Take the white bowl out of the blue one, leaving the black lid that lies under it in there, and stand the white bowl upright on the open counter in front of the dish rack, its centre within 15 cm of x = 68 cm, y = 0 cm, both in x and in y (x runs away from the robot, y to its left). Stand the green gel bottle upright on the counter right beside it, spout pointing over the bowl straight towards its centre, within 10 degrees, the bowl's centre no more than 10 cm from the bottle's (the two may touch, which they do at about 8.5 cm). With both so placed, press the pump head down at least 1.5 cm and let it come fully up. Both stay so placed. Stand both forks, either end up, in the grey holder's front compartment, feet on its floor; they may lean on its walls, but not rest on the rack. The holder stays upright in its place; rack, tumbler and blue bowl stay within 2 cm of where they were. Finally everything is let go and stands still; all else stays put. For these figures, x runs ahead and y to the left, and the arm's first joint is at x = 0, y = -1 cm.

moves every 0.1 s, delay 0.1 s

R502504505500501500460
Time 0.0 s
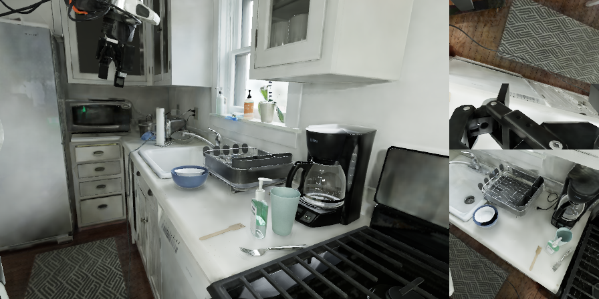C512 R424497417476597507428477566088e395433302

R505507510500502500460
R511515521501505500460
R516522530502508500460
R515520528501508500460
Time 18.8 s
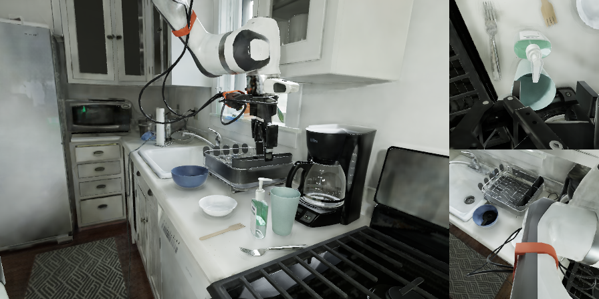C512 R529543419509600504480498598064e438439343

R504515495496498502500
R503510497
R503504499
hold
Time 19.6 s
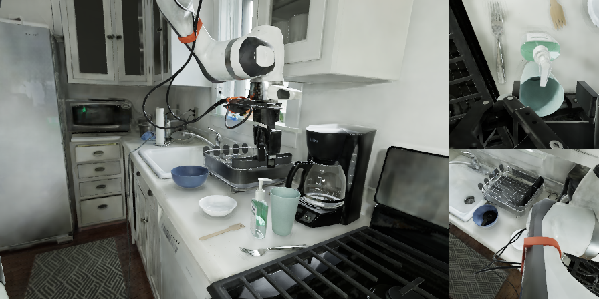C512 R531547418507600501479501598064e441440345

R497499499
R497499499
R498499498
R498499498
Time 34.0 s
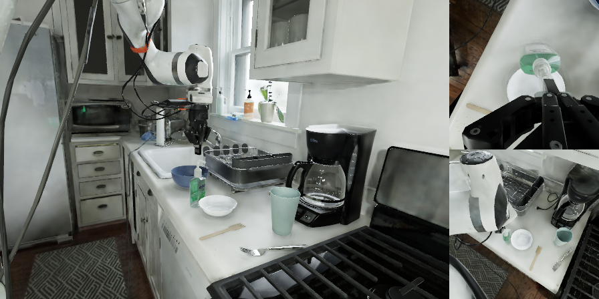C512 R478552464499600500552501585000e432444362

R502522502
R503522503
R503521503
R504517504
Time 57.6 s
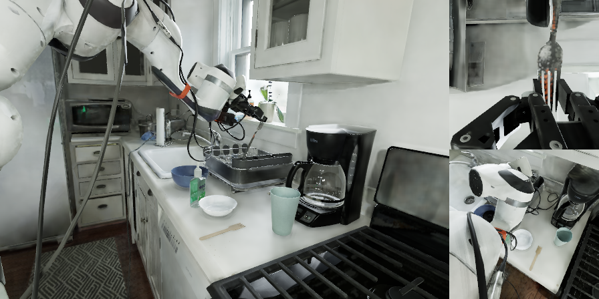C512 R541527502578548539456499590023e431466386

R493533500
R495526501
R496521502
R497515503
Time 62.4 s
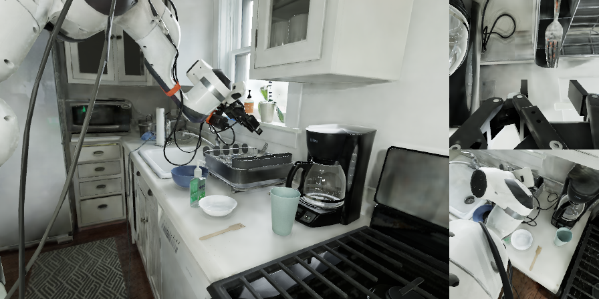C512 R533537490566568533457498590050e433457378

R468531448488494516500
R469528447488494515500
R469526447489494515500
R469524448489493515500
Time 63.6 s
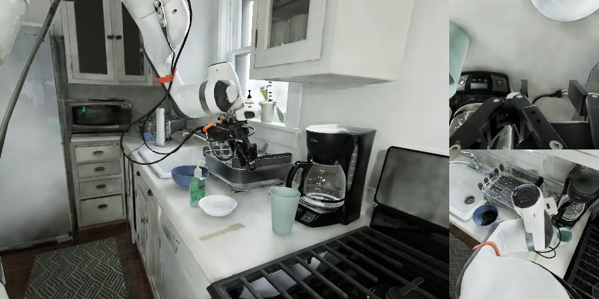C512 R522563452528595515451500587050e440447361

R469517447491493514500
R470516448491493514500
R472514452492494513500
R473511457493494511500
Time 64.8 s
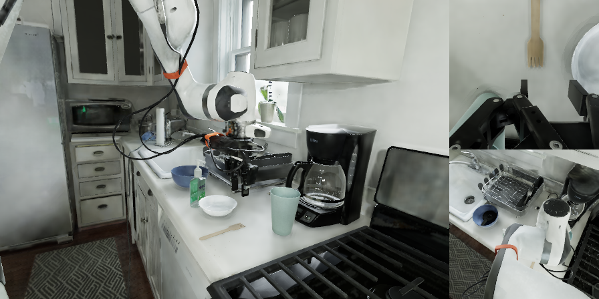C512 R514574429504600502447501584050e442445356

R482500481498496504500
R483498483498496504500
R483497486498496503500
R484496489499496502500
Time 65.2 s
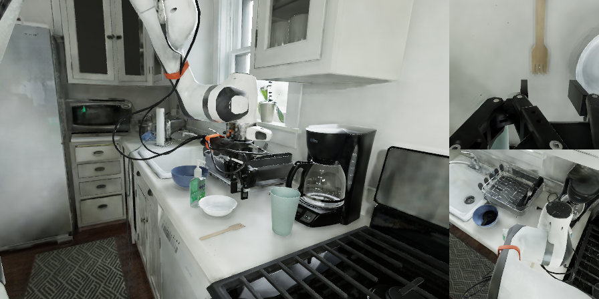C512 R514575427502600500446501584050e442445355

R484495491499496502500
R485495491499496502500
R485495490499497502500
R487495491499497502500
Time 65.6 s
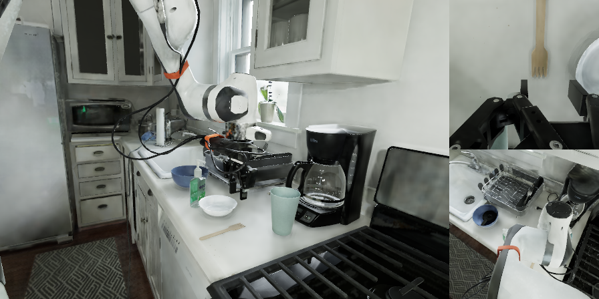C512 R512575426501600500445500583050e442445355

R491496493
R495498496
R499500499
hold
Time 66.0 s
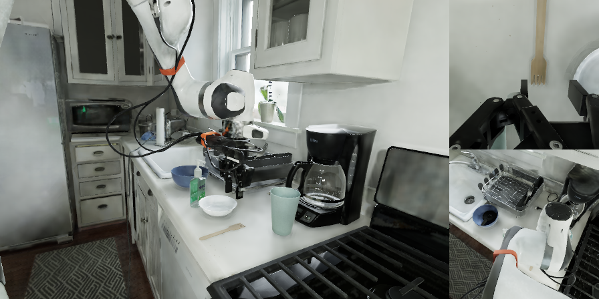C512 R509573424499600499443500582050e440443353

R502502501
R502502502
R502502502
R501502502
R501502502
R502502502
R502502502
R502502502
R505513504
R509524507
R513537510
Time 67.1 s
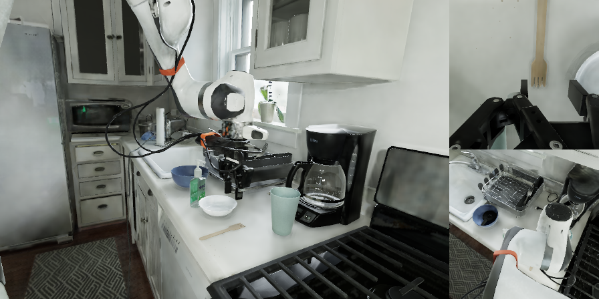C512 R509575424498600499443500582050e442445354

R517545513
R518544513
R516541511
R514535510502500497500
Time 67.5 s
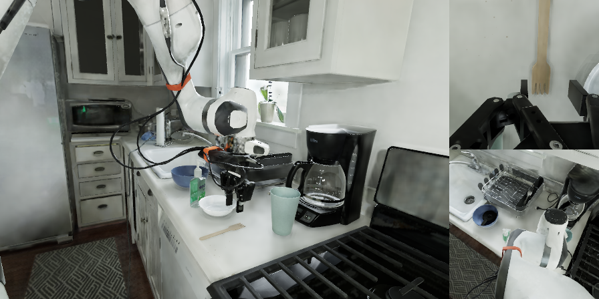C512 R511588425497600498443500582050e447450359

R513529508502500497500
R511522506501500497500
R510517505501500497500
R510514505501500497500
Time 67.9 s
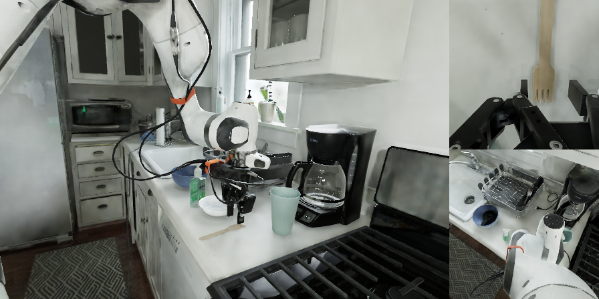C512 R512595426497600499444499583050e450454362

R509512504501500497500
R509512504501500497500
R509512504501500497500
R509512504501500497500
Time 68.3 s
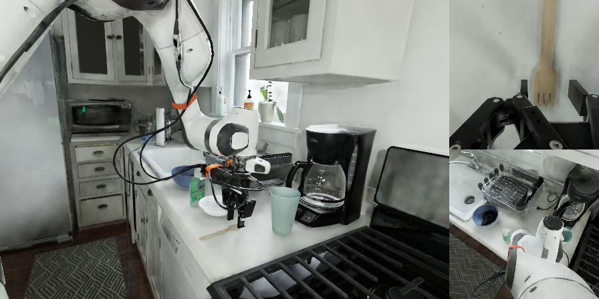C512 R512599426497600499444499583050e452456363

R508511504501500497500
R508508504501500497500
R508505503501500497500
R508503503501500497500
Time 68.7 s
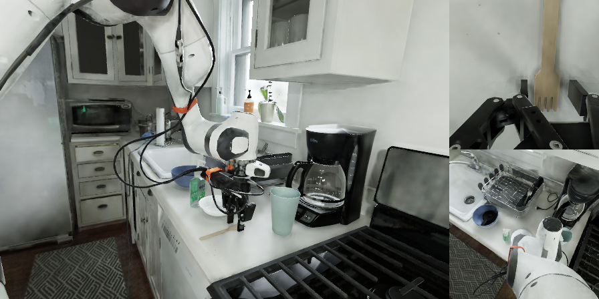C512 R512601426497600499444499583050e453458364

R508502503501500497500
R508501503501500497500
R508501503501500497500
R506502503
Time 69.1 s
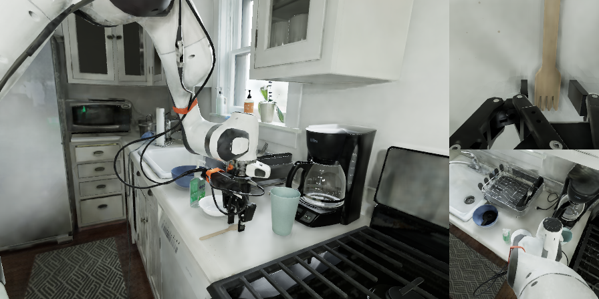C512 R513601427498600500444499583050e453458364

R504502502
R502501502
hold
hold
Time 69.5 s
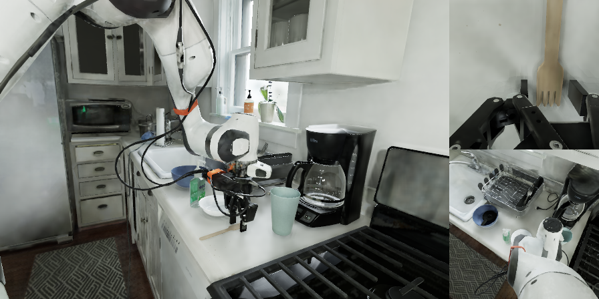C512 R514601427499600500444499583050e453458365

hold
hold
hold
R500500499499500500460
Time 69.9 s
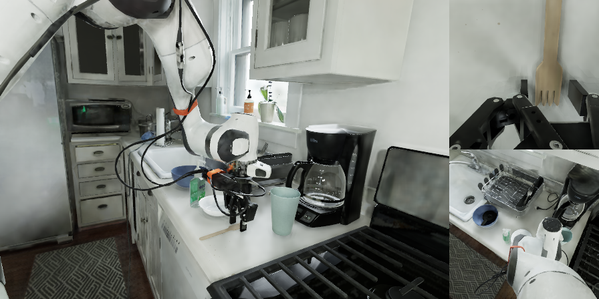C512 R514601427499600500444500583050e453458365

R500500499499500500460
R499500499499500500460
R497502499499500500463
R496502499499500501472
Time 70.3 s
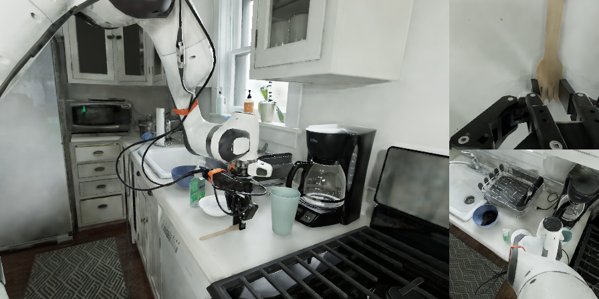C512 R515601428500600500443500582027e453458365

R496502498499501501473
R496502498500501501473
R496502498
R496502498
R496502498
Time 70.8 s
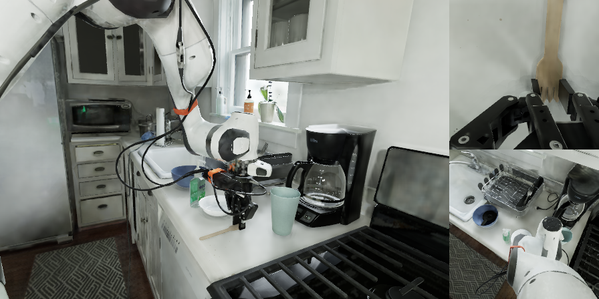C512 R515601428500600500443500582027e452458365

R496502498
R496488498
R496474498500500500490
R495451500503501495490
R496430503507502490490
R501417514509502485490
R505414524511503482490
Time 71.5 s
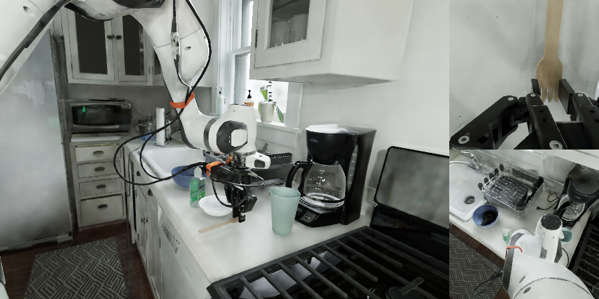C512 R515590431506600504445500583027e448453362

R509419533511503482490
R512426538512503482490
R516431541512502482490
R518433542512502482490
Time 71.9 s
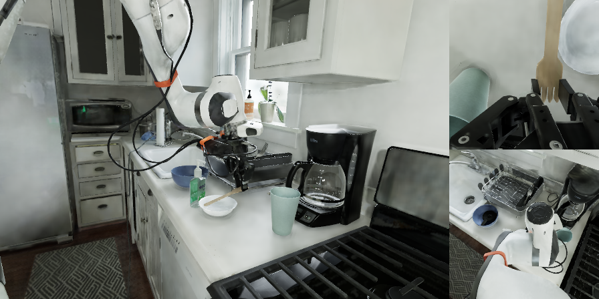C512 R518569443524596513447502585027e439446359

R521433545512502483490
R522431547512503483490
R524431551512503482490
R525433553512503482490
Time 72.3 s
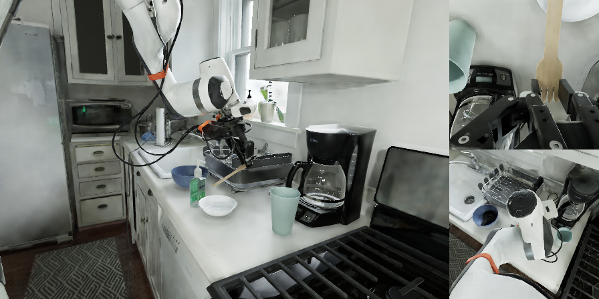C512 R523553456540589521450502587027e434444360

R526438558512502482490
R529444562512502481490
R529457561511502483490
R529469559510502484490
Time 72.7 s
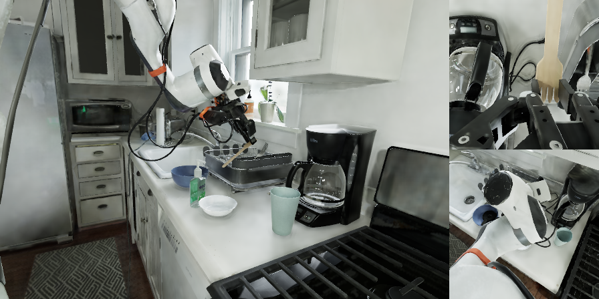C512 R528537471555579528453501588027e431446365

R528476557510501486490
R524481544508500489490
R524483543507500489490
R523483542507500489490
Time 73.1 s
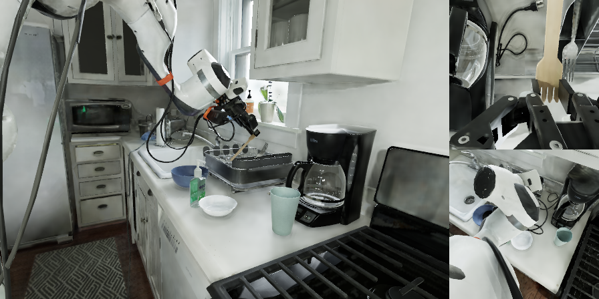C512 R532535484563571532455500589027e431452373

R522482542507500489490
R520484540506499490490
R518485533505499491490
R517485529505499492490
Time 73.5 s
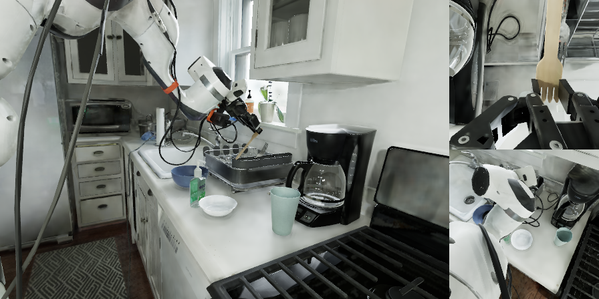C512 R536534493568565534456500590027e431458380

R515484525505499493490
R514484522504499494490
R512484520504499494490
R512484518504499495490
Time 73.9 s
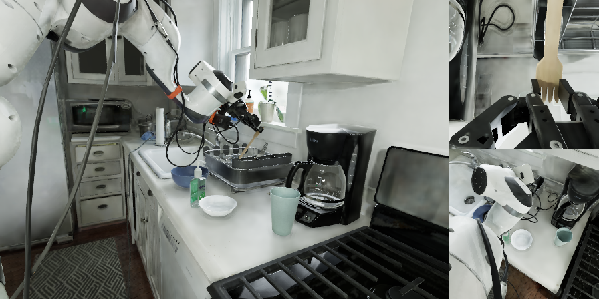C512 R538533498571561535456499590027e431463383

R511485517504499495490
R511485517504499495490
R510485515503499495490
R509486512503498496490
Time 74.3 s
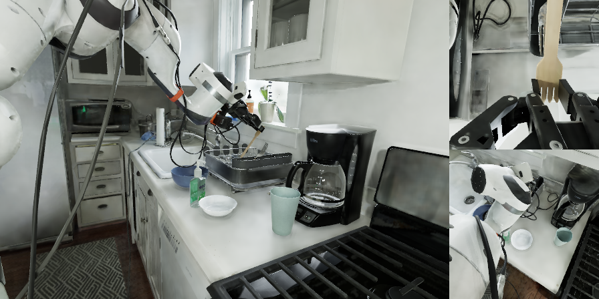C512 R539533500572559535457499590027e431465385

R508486509502498496490
R508486507502498497490
R507486506502499497490
R507486506502499497490
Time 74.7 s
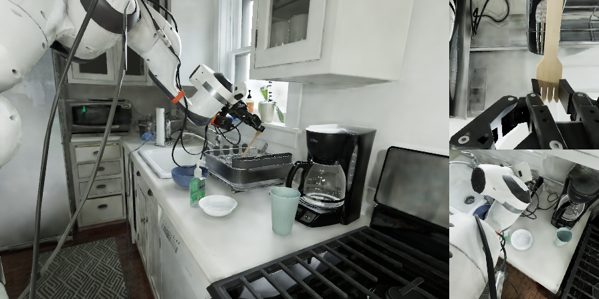C512 R539532502573558536457499590027e432467386

R506488505502499498490
R504493503
R502497502
hold
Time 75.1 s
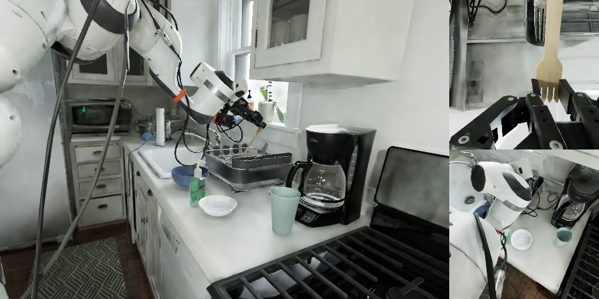C512 R541529503574556537456499590027e432467386

hold
hold
hold
hold
hold
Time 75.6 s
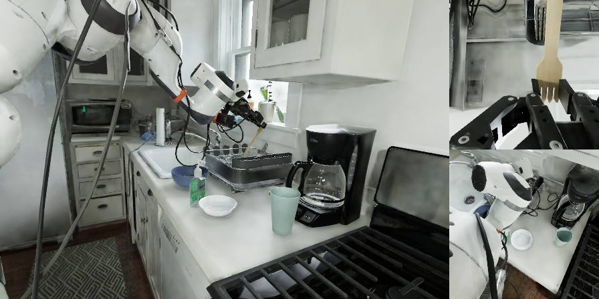C512 R541529503574556537456499590027e432467387

hold
R498511499499500501490
R497522498499500502490
R496536497498500504490
R495543496498500504490
R495539495499500504490
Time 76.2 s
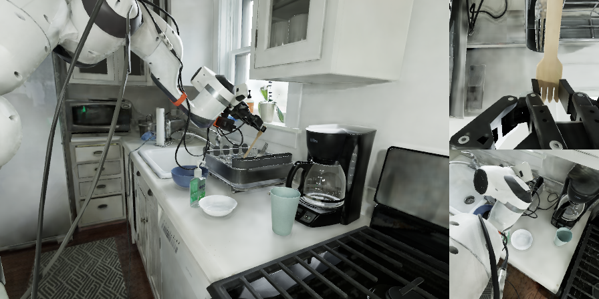C512 R541537503573558536456499590027e433470388

R494534495499500503490
R494528494
R494523494
R495517493
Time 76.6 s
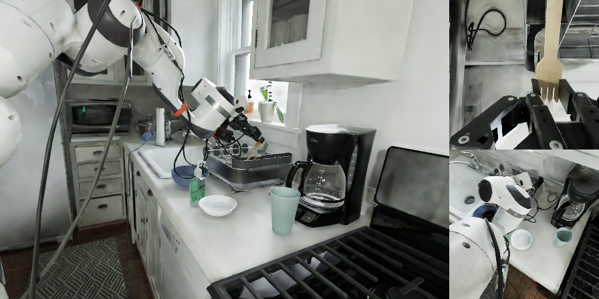C512 R540547503571560537455499589027e433473390

R495514493
R494511493
R494510493
R494509493
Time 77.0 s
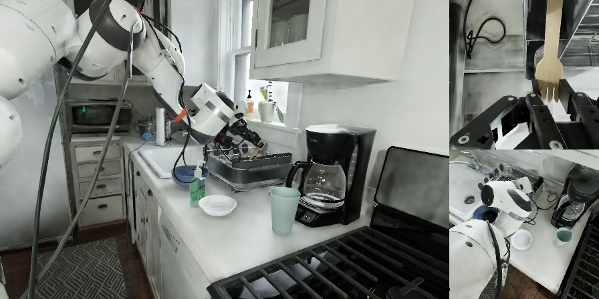C512 R539551502571560537455498589027e433475391

R494509493
R495509493
R495507493
R496505493
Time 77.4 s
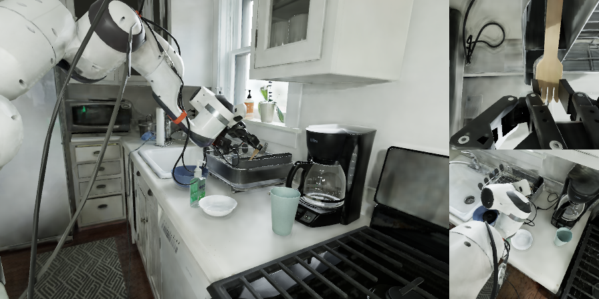C512 R538553502571560537455498589027e432476392

R497503493
R498501492
R498501492
R498500493
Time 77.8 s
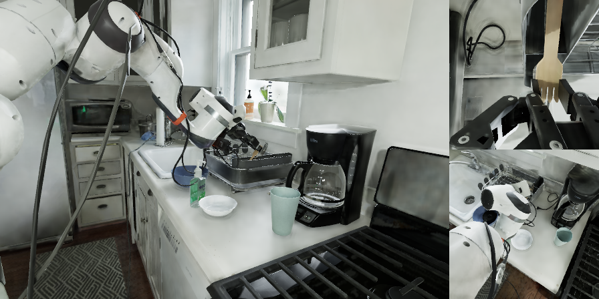C512 R538554502571560537455499589027e431476392

R497500495
R498499497
R498498498
R499497498
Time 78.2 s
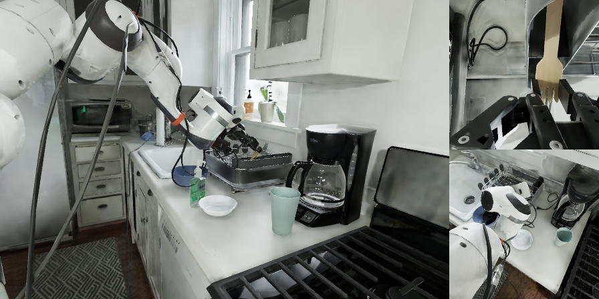C512 R538554501572560536456499590027e431476392

R499497499
R499497499
hold
hold
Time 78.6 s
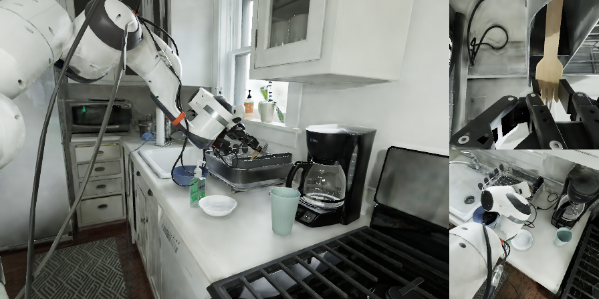C512 R538554500572560536456499590027e430475392

hold
hold
hold
R500501501500499501514
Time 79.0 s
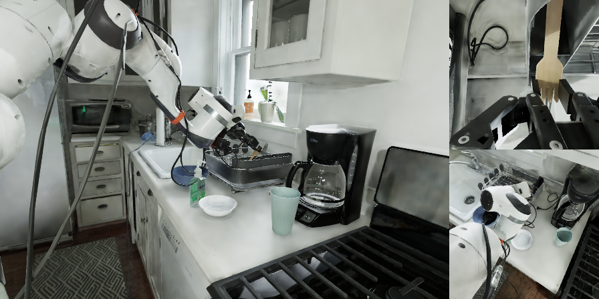C512 R537554500572560536456499590027e430475392

R500501501500499501513
R500501501500499501513
R501500500500500501506
hold
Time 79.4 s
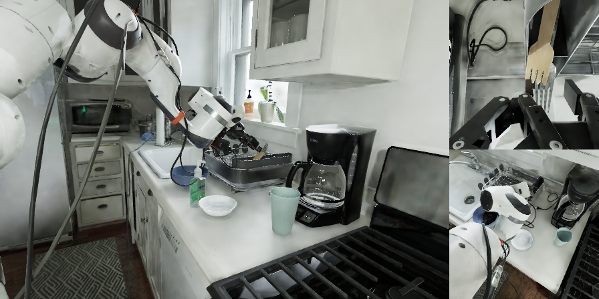C512 R537554501571560536456498590040e431475392

hold
hold
hold
hold
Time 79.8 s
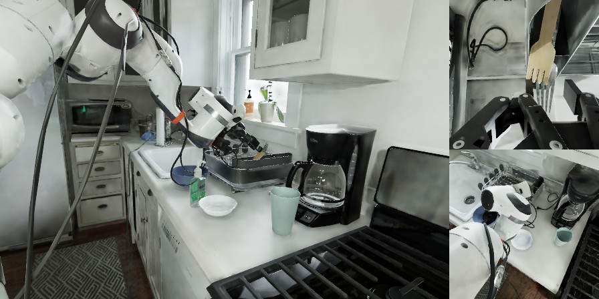C512 R537554500571561536456498590040e431475391

hold
hold
R496490498499500501500
R492480496498500503500
R481466490496500507540
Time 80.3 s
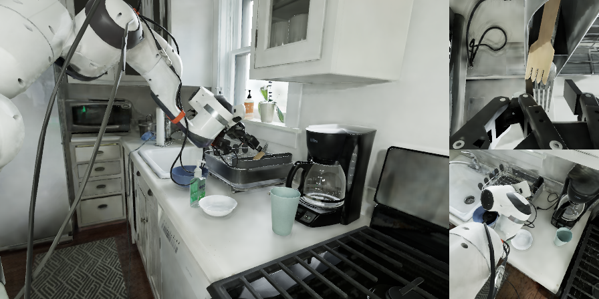C512 R537552501570561537455498589040e431472390

R472457483493501511540
R464467477492501512540
R460480475492501512536
R463497475493501510527
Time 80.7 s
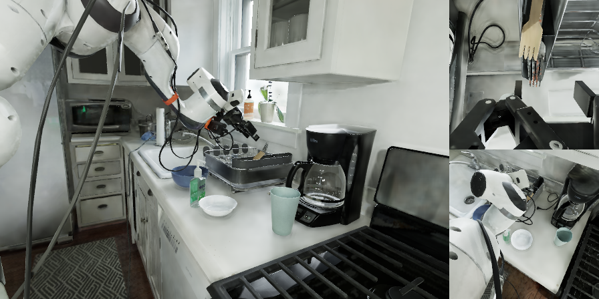C512 R529540499564569534454498589070e431463384

R469508476493502509518
R478511479495502507509
R484510481495502506500
R487508483496502505500
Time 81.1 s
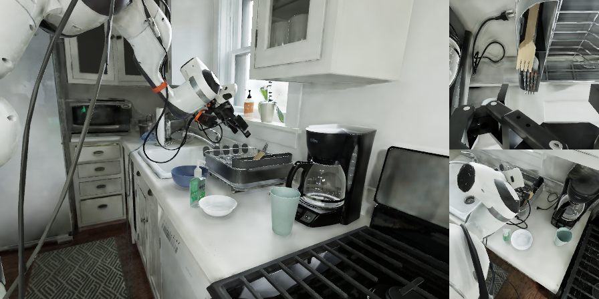C512 R520540496559574532454499589088e429457379

R490507485496503504500
R491506486497503504500
R492506487497503504500
R492506487497503503500
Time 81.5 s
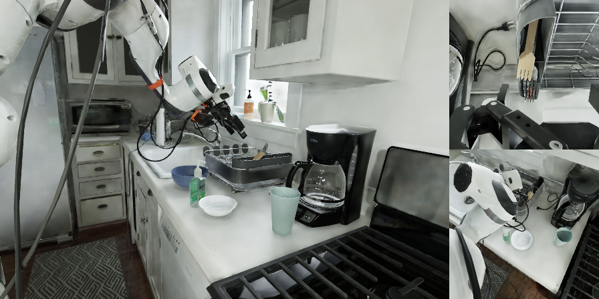C512 R517541494557577530454499589088e428455378

R493506487497503503500
R496505488497503503500
R498504489498503502500
R500504490498503501500
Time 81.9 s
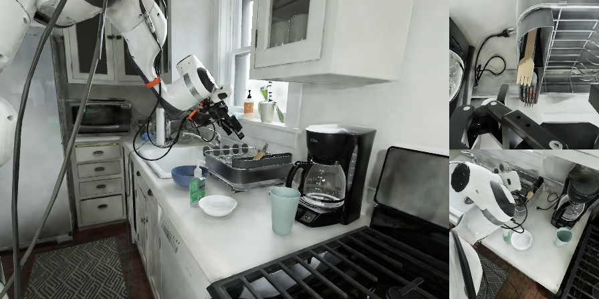C512 R515541493555578530454499589088e427454377

R501504491498503501500
R501504492498502501500
R502504492498502501500
R501503493
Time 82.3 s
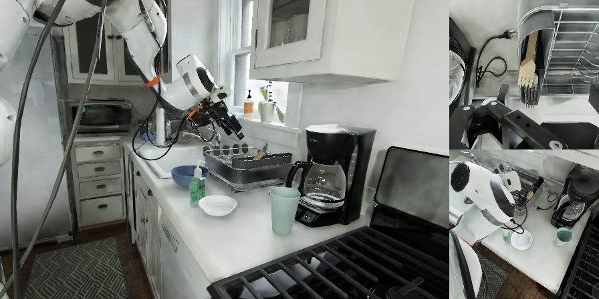C512 R515542492555579528454500589088e427454377

R501502495
R501500497
hold
hold
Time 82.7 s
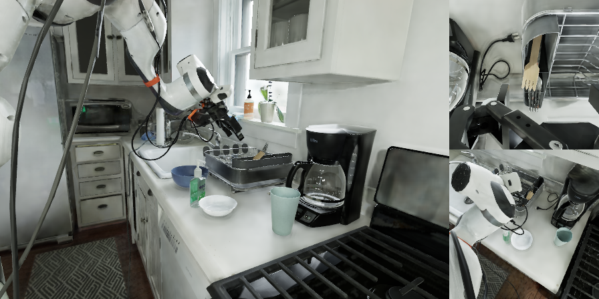C512 R515542491555579527455500589088e427453376

hold
hold
hold
hold
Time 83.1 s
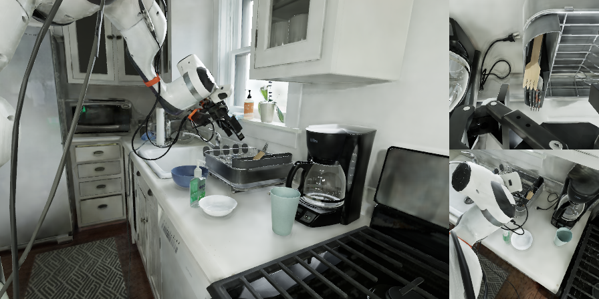C512 R515542490555579527455500589088e427453376

hold
hold
hold
hold
